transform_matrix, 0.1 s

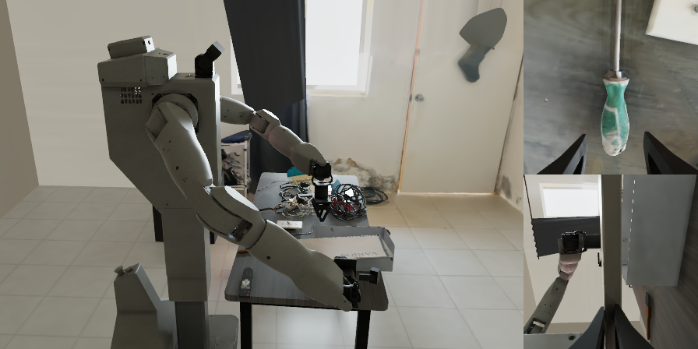R 560 -356 164, 14 99 -4, 0 -4 -100, 8. L 547 124 90, 2 0 -100, -8 100 -1, 45. Base. Camera 292 -1654 931, 0 94 -34, 100 0 0
right matrix: 0.990 0.002 0.144 0.560 -0.144 -0.043 0.989 -0.356 0.008 -0.999 -0.042 0.164; gripper: 0.008
left matrix: -0.997 -0.080 0.017 0.547 -0.080 0.997 -0.005 0.124 -0.017 -0.006 -1.000 0.090; gripper: 0.045
base: 0.000 0.000 0.000

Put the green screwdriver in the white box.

right matrix: 0.990 0.003 0.144 0.560 -0.143 -0.044 0.989 -0.356 0.009 -0.999 -0.043 0.164; gripper: 0.000
left matrix: -0.996 -0.082 0.015 0.546 -0.082 0.997 -0.004 0.126 -0.015 -0.005 -1.000 0.081; gripper: 0.044
